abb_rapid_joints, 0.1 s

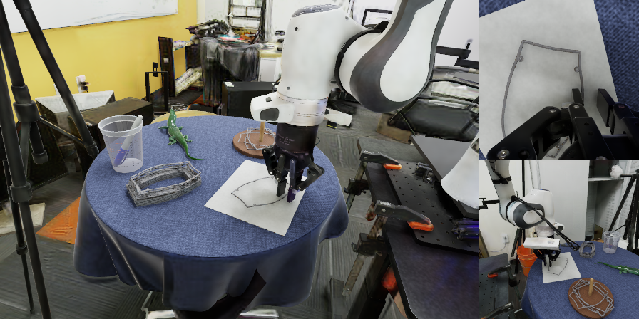R joints -1 19 8 -153 -13 171 -40, 393 71 18, -1 1 -100, -84 54 2, 23. Camera 413 556 378, 15 -84 -52, -98 -21 6
MoveAbsJ [-1.3,18.7,7.9,-153.4,-12.6,170.6,-40.2], vmax, fine, tool0;
g_MoveTo 23.0;

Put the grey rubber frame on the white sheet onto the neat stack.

MoveAbsJ [0.1,20.0,6.2,-152.6,-14.3,171.9,-39.5], vmax, fine, tool0;
g_MoveTo 22.7;
